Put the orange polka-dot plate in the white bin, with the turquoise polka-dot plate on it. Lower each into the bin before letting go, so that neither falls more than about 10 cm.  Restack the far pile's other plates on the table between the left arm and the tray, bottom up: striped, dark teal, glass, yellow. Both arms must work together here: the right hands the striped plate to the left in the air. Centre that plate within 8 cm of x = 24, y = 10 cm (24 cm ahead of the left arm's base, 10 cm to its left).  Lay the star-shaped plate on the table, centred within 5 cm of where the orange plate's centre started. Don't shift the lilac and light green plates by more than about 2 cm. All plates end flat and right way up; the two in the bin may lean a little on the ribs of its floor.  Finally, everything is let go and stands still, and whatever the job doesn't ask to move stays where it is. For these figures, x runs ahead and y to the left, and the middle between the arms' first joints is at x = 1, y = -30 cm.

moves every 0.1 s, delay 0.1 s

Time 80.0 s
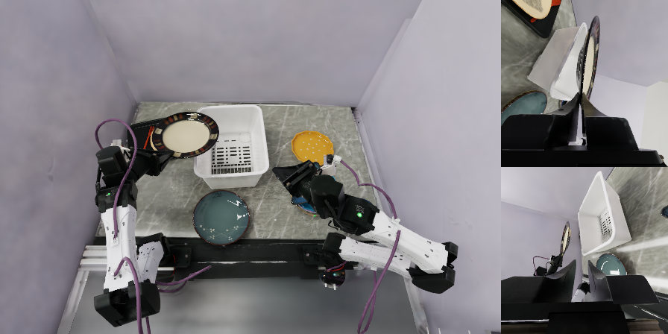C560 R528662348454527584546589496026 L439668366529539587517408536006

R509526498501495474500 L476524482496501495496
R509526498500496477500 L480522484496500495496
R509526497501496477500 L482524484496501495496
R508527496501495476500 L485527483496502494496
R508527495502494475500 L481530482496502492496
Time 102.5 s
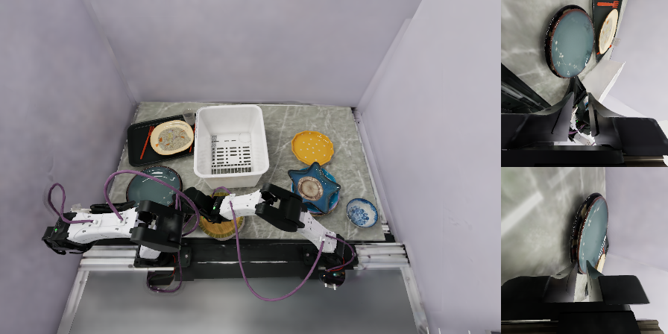C560 R432728347416550520455414526019 L406699331506563578506422562032

R517488493495501496500
R515500494495501494500
R515511495494501492500
R516526494493501488500
R518535494493501486500
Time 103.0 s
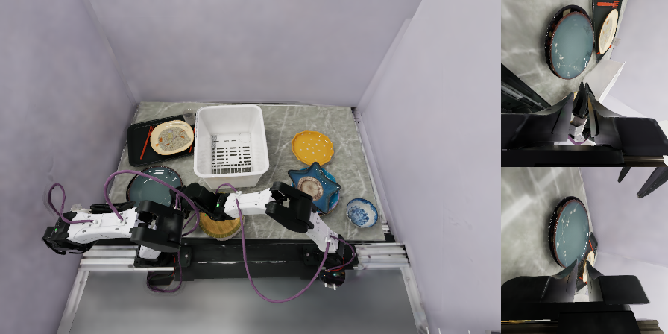C560 R432715347411541521464410524019 L406699331506563578506422562032

R518536493492501486500
R518536493492501486500
R517535494493501486500
R516531494493501487500
R513526495494500488500
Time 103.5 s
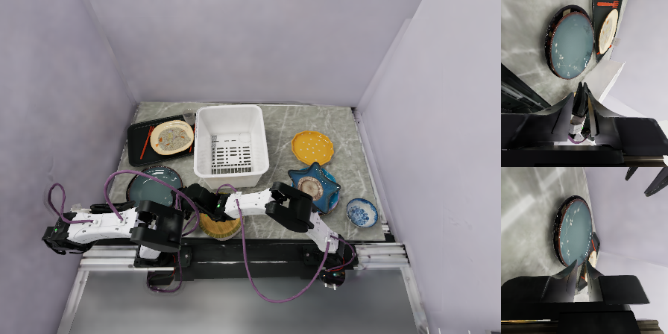C560 R433718347413544521461411526019 L406699331506563578506422562032

R512522496495500490500
R509517496497500492500
R506512497498500494500
R504507498499500496500
R502502500
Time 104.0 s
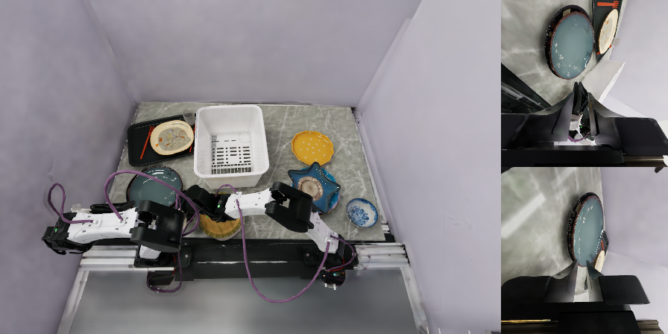C560 R436723346417552519454416530019 L406699331506563578506422562032

hold
R499497500
R498496500
R498495500
R498495501
R498495501
R498496501
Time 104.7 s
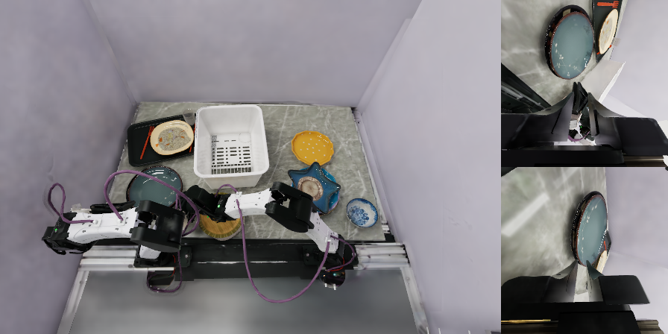C560 R437725345418554519452418531019 L406699331506563578506422562032

R498497501
R498498501
R498498501
R502494500
R507492498
R519486493
R530483487500502500500
R538485482500503499505
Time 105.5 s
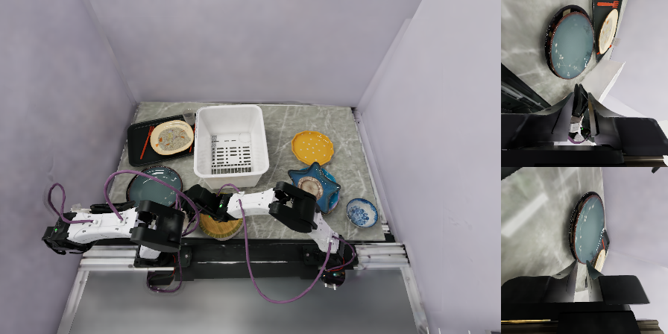C560 R440721344418554519453417530019 L406699331506563578506422562032

R539487479499504499505
R538493478499504498500
R539501478498506496500
R540506479498507495500
R542510478498508495500
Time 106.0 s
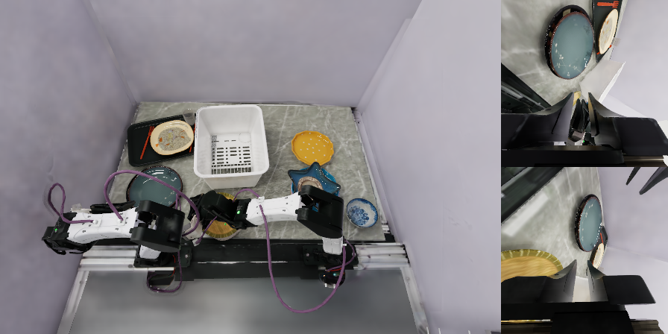C560 R454713336418553520454417532023 L406699331506563578506422562032

R544513477498508494507
R545515477498509493507
R545515478498509493505
R546517478498510492500
R547518478498510491500
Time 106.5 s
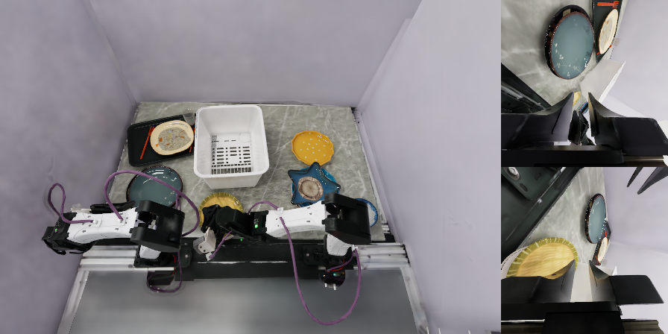C560 R468711325420554524455418535030 L406699331506563578506422562032

R548520479498511490500
R549522479498512489500
R550524481498513488500
R550525482498514488500
R551531484498516487500
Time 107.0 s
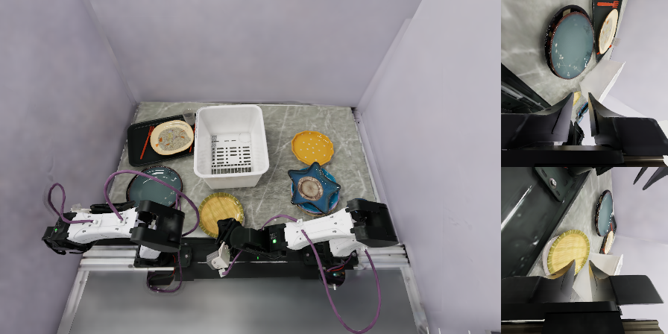C560 R482711314424558528455421541030 L406699331506563578506422562032

R549535488499517486500
R545536493500517486500
R537538500500516486500
R531537505501515488500
R526536507501513488500
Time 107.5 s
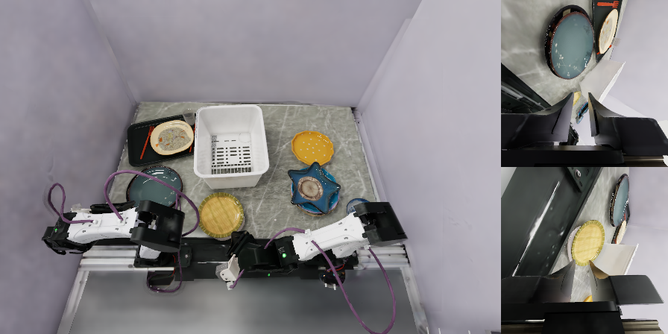C560 R493716306432564534455426550030 L406699331506563578506422562032

R523536506502511488500
R519534507503508489500
R515530508503507490500
R513529510504505491500
R511527510504505492500
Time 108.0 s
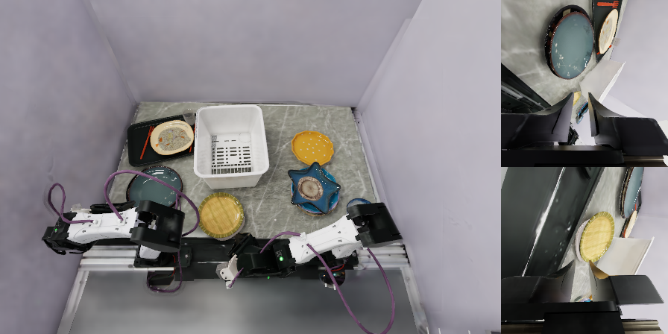C560 R496722306438568538456429555030 L406699331506563578506422562032

R510524509504504493500
R508522509504504494500
R507520509503503494500
R508519509503503494500
R509518509504503494500
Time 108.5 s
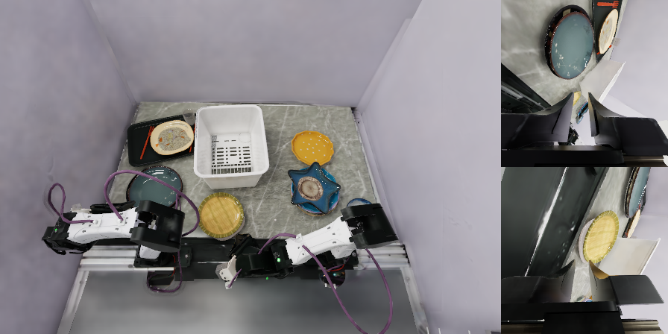C560 R496725307439569539456430556030 L406699331506563578506422562032

R509518509504503494500
R509518509504503494500
R510517509504503494500
R509515508503503494500
R506507506502502497500
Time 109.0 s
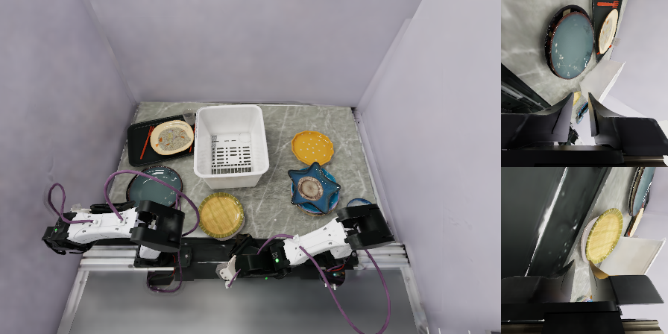C560 R497728308442570541454430555030 L406699331506563578506422562032

R502501503
hold
hold
hold
hold
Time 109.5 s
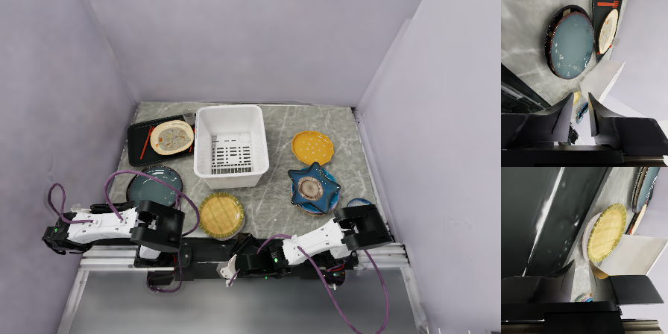C560 R498729309444571543454430555030 L406699331506563578506422562032

R499501501
R498503502
R495505505
R492508507
R489511508
R486511507
R484510506499496500500
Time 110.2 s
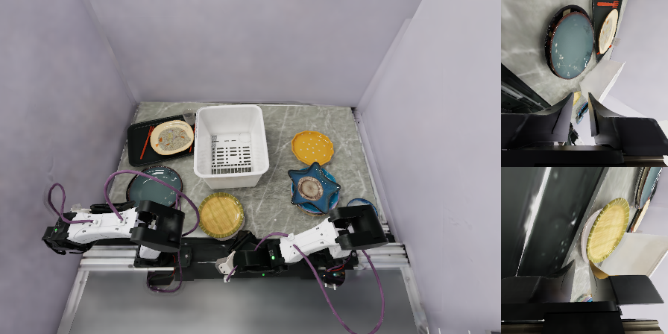C560 R498731313446571545455430556030 L406699331506563578506422562032

R483509504499496501500
R483508503499495501500
R481506502499495502500
R481505502498495502500
R480504503498495502500
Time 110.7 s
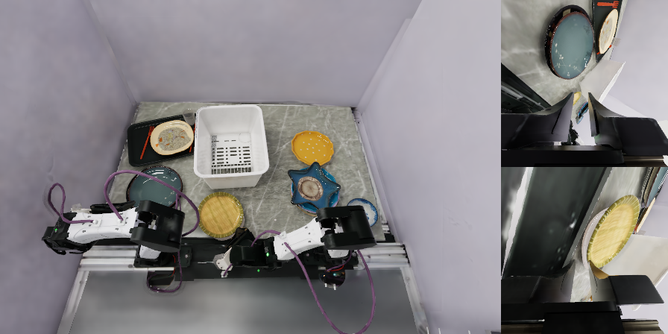C560 R496736317447571547454430555030 L406699331506563578506422562032

R481503502498495502500
R483504500498495501500
R487505497497495500500
R489505495497495499500
R491505494497495499500
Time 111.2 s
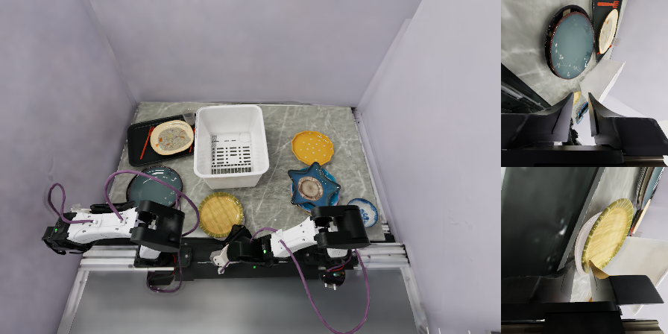C560 R492736319445569547456428554030 L406699331506563578506422562032

R492505493497496499500
R493505493496496499500
R494505493496496499500
R495505494497496499490
R497505494497497499490
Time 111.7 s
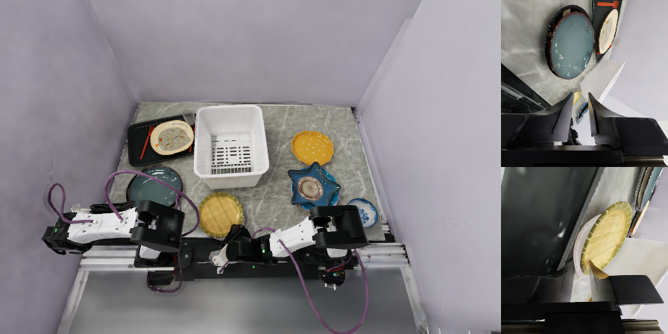C560 R491736319444569547456428554029 L406699331506563578506422562032

R498505495497497499483
R499502497498498499490
R499498497499499499482
R500496498499499499482
R501487498499500499483
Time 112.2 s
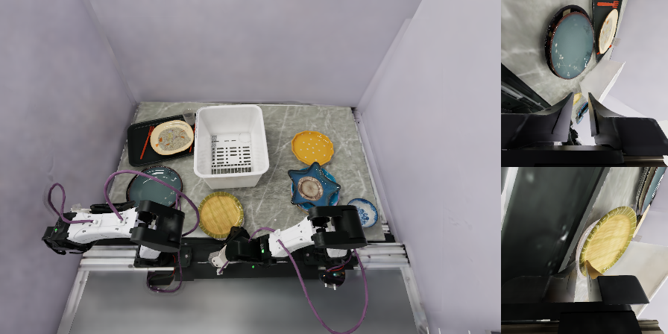C560 R490737319444570545454429554018 L406699331506563578506422562032

R502479498
R502467498
R502456499
R501455502
R499456504502503504490
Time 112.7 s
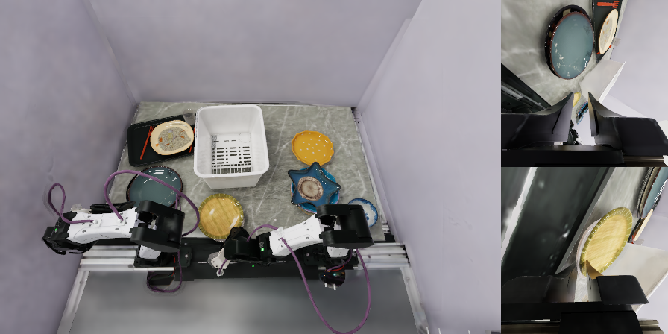C560 R491733316446574540449434555017 L406699331506563578506422562032

R500466506503503505485
R499472507504504505485
R497474508505504507485
R496474509505504507490
R496474509505504507490
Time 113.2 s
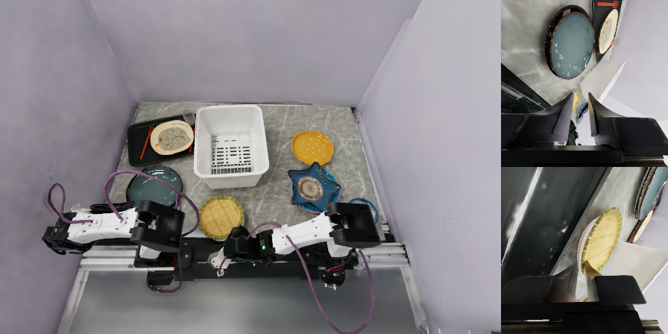C560 R492729315448577537447436556016 L406699331506563578506422562032

R496474509505504507490
R495475508505504508490
R494479508505504507490
R495485508505504506490
R496490507504504504490
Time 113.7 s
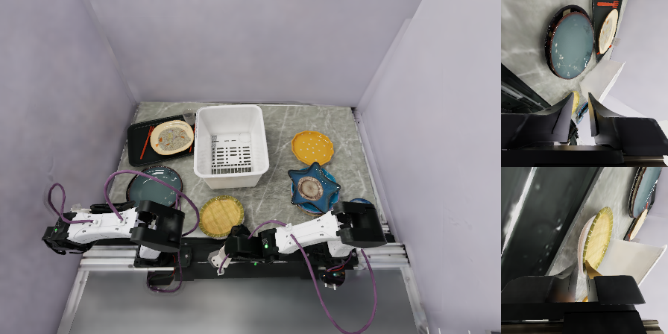C560 R491725316445574539450434556015 L406699331506563578506422562032

R497493505503503503490
R496495503502502503490
R496496501
R496497500
R496498499
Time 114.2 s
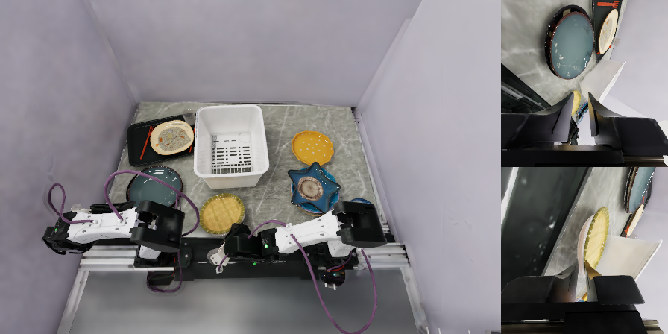C560 R491724318446572543452431555015 L406699331506563578506422562032

R496499499
R497499499
R498500499
hold
R500502499
